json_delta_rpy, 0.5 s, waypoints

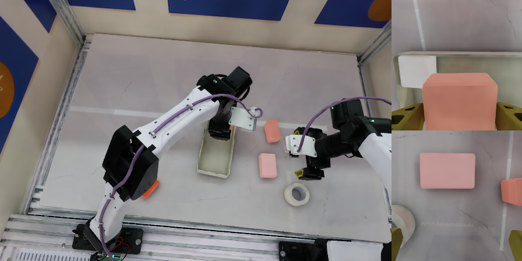R 273 -239 102, 2 36 -93, 100 4 4, 92. L 364 -19 96, 11 -22 -97, -98 12 -14, 60. Camera 40 59 802, 38 2 -92, 8 -100 1

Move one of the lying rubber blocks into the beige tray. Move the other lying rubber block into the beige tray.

{"right": {"position": {"x": -15.4, "y": 6.1, "z": 1.5}, "rotation": {"roll": 3.2, "pitch": 2.8, "yaw": 0.3}}, "left": {"position": {"x": 3.2, "y": -5.5, "z": -4.4}, "rotation": {"roll": -0.7, "pitch": -1.1, "yaw": 0.1}, "grip": 0.51}}
